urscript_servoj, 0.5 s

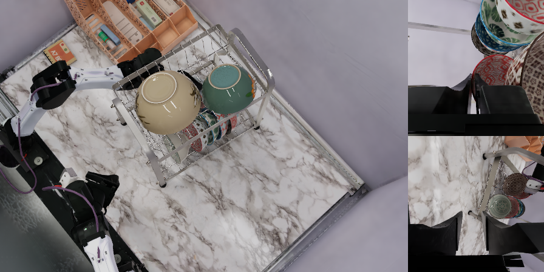R joints 73 63 48 -31 16 -45, 147 -43 171, 45 56 -70, 77 16 62, 39. L joints -18 131 90 27 51 85, 556 12 150, 34 -93 -17, -32 5 -95, 9. Camera 222 -401 1592, 16 19 -97, 75 -66 0
servoj([1.2770, 1.0981, 0.8393, -0.5337, 0.2826, -0.7815]) # right
rq_move(138) # right
servoj([-0.3064, 2.2912, 1.5724, 0.4700, 0.8864, 1.4810]) # left
rq_move(229) # left

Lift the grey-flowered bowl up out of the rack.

rq_move(140) # right
servoj([-0.3232, 2.2796, 1.5447, 0.5724, 0.8518, 1.5661]) # left
rq_move(255) # left
